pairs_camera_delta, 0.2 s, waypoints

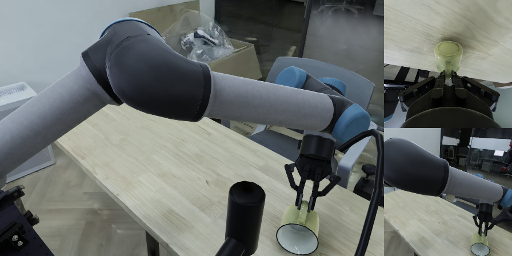R 266 176 786, -26 95 -15, 92 21 -32, 15. Camera 689, 0 -84 -54

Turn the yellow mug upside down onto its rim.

position x=+0 y=+0 z=+0 rotation rx=+0.0 ry=-0.1 rz=+0.1 grip=-15
